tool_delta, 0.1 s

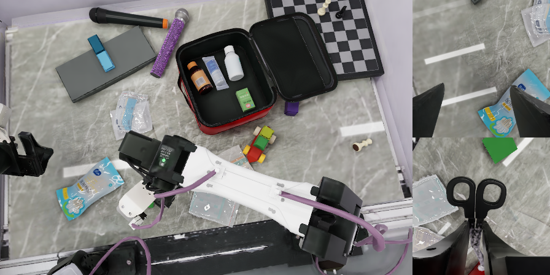R -88 658 25, -26 91 -32, -77 1 63, 19. L -414 605 103, 9 73 68, 99 -1 -12, 85. Camera 767, -1 98 20, 100 1 0

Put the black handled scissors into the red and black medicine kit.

R470506437499500503493 L500500500500500500500
